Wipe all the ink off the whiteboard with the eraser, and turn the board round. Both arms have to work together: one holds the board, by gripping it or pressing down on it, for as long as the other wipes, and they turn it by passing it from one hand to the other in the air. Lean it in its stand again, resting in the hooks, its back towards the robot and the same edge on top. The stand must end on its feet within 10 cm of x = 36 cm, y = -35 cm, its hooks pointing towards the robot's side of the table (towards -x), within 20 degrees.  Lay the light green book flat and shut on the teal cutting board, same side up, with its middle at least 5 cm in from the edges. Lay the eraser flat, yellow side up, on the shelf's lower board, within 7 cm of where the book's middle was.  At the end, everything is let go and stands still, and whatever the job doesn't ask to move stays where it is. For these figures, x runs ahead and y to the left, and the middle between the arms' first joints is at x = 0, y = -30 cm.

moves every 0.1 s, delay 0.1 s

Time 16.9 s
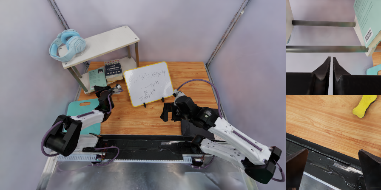C559 R536673316460577550592533522091 L422667366457510590512599494000

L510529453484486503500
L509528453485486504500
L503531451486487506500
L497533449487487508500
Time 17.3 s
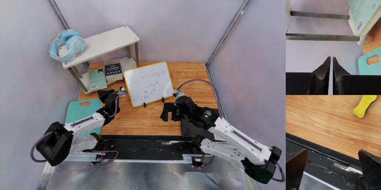C559 R536673316460577550592533522091 L431667354452515586520598494000

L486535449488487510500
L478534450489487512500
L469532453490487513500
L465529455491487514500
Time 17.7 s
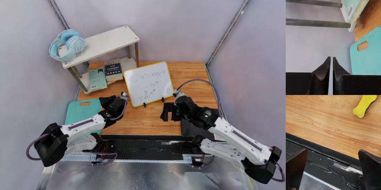C559 R536673316460577550592533522091 L430673344446519582524597494000

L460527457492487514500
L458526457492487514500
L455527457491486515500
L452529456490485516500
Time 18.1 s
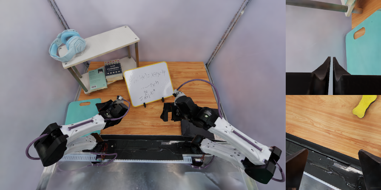C559 R536673316460577550592534522091 L424678337438520576529596499000

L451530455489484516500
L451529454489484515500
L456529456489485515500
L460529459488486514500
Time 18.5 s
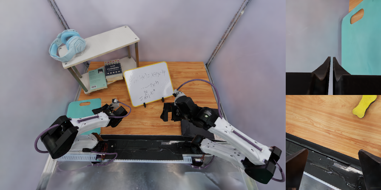C559 R536673316460577550592533522091 L416688330427521565530595503000

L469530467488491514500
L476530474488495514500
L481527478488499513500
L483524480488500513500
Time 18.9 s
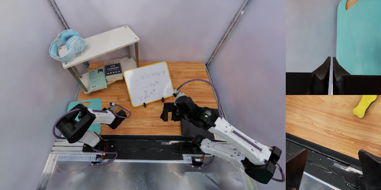C559 R536673316460577550592533522091 L412698327422520559527596502000

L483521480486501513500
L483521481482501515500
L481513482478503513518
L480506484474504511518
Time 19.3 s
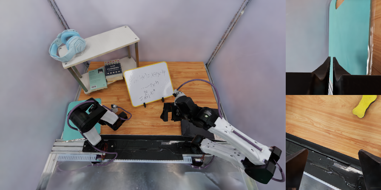C559 R536673316460577550592533522091 L413706327422521559527596501002

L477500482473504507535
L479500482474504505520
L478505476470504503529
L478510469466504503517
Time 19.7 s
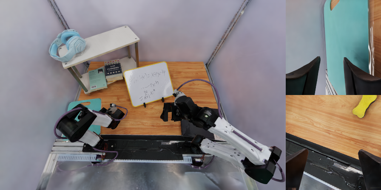C559 R536673316460577550592533522091 L411704329425531559535594494041

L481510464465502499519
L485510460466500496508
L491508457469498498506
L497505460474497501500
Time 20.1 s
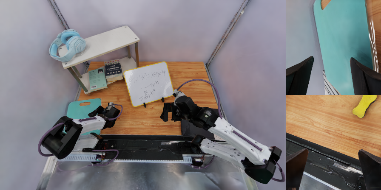C559 R536673316460577550592533522091 L410704328431545557546588486059

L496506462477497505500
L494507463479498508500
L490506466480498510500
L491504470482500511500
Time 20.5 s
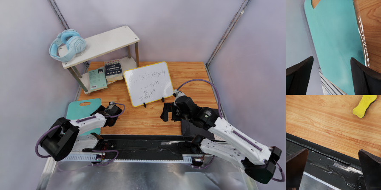C559 R536673316460577550592533522091 L415704326435554554553583481060

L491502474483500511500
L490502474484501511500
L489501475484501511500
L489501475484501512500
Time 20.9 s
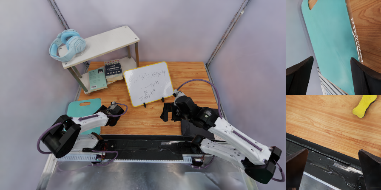C559 R536673316460577550592533522091 L418704327437556554554581479060

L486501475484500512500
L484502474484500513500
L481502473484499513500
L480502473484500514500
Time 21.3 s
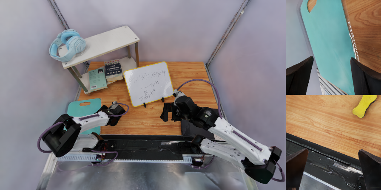C559 R536673316460577550592534522091 L420704327438557554555581479060

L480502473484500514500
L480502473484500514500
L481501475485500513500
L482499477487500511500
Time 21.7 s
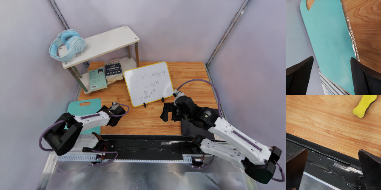C559 R536673316460577550592533522091 L419704326436557552553581475060

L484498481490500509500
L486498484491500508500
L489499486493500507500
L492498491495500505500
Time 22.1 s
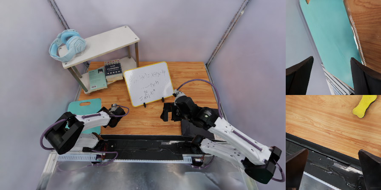C559 R536673316460577550592533522091 L416705322433557548548582470060

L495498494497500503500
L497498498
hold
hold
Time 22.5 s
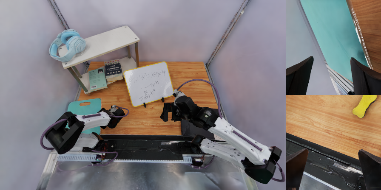C559 R536673316460577550592533522091 L415704320432556546546583467060

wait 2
L501492513502503501500
L502485525504506501500
L503479535505510502500
L506476544507512502500
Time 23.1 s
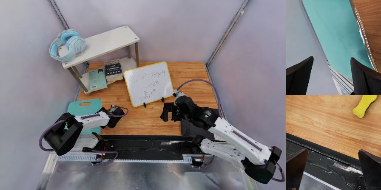C559 R536673316460577550592533522091 L414703322432556548544583466060

L509476548507514503506
L509478551507516503506
L510480553508517504507
L510481554509518503500
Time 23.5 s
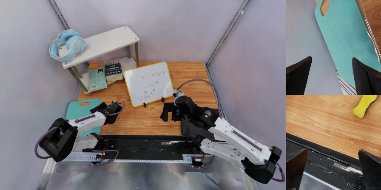C559 R536673316460577550592533522091 L414698332436552557538586465066

L510485554510520504505
L511486555510521504500
L512486557511522503500
L513484559512523503500
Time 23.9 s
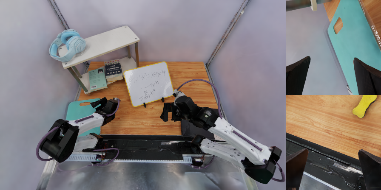C559 R536673316460577550592533522091 L414696345442545568526589463071

L513483560514525502505
L514483560515527502505
L514486559516528502507
L516488559517530502500
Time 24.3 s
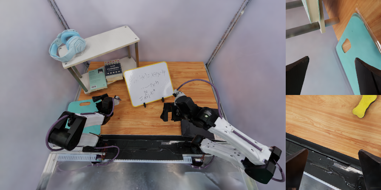C559 R536673316460577550592533522091 L414697356453541578516591462076

L514490560517528502500
L513488562517526501500
L510482565517520500500
L508475571518516499500
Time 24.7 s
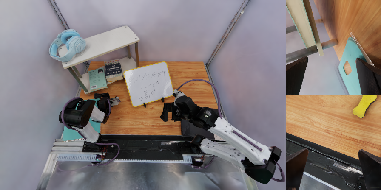C559 R536673316460577550592533522091 L412705365464541584509591460079

L510470561517513498500
L507476555514511499500
L505481548511509499500
L505483546510508499500
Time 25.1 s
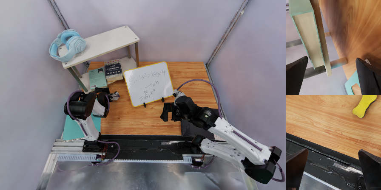C559 R536673316460577550592533522091 L411703380469535588507594465079

L506491536509508499493
L508498524507507499493
L508503518506507499495
L508504515504507498500
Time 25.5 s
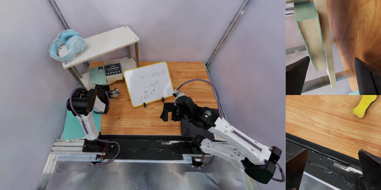C559 R536673316460577550592533522091 L411703386470530590507595470073

L508508514502507498490
L509511512500507498490
L509515512499507498493
L509521510496507498500
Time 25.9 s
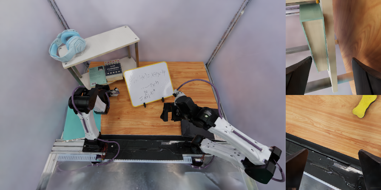C559 R536673316460577550592534522091 L411702387470526592507596474065

L509524509495507498500
L509527507494507498500
L509527506493507497500
L509527505492507497500
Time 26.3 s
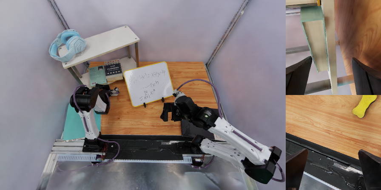C559 R536673316460577550592534522091 L411702388470523593506597478065

L509527505491507497500
L509527505491507497500
L509527505491507498500
L509527505491507497500
L509527504491507497500
L509527504491507497500
L509527504491507497500
L508515503492507498508
L507503501492507498508
L506496507493507498512
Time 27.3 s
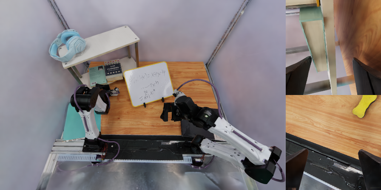C559 R536673316460577550592533522091 L411703388470525592506597476073

L505487514496507498507
L505488526500506498506
L505486536503506498500
L505486535505506498500
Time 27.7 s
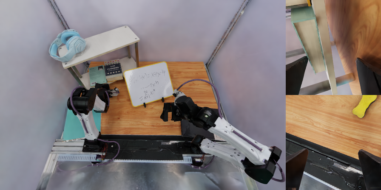C559 R536673316460577550592533522091 L410703390471532590506595468080

L505497526504506498492
L506507517503505498492
L506510515503505498494
L506506514503505498500
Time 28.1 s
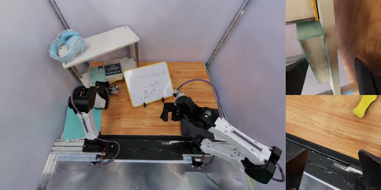C559 R536673316460577550592533522091 L410703394471531591506595469073

L506510512501505498491
L507513510500506498491
L507516510499506498493
L507522508497506498500
